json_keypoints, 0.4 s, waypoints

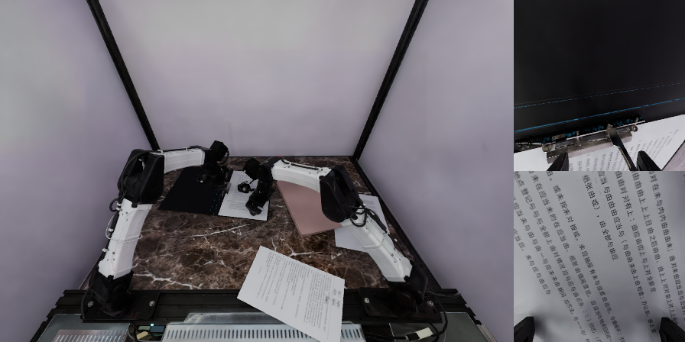R 368 1 15, 10 17 -98, 87 -49 0, 94. L 480 157 36, 28 -21 -94, 95 -4 30, 49. Camera -165 3 675, 76 0 -65, 0 -100 -1
{"right": {"points": [356.2, -19.7, 133.1, 318.1, 28.8, 15.4, 417.5, -27.2, 15.4]}, "left": {"points": [446.2, 182.5, 148.5, 513.0, 156.0, 46.4, 447.4, 158.5, 26.0]}}

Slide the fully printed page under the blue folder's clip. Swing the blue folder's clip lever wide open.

{"right": {"points": [349.4, -24.1, 109.7, 304.3, 17.6, -8.3, 404.3, -38.6, -10.6]}, "left": {"points": [415.3, 179.5, 169.6, 479.2, 162.3, 63.7, 413.0, 166.5, 45.4]}}
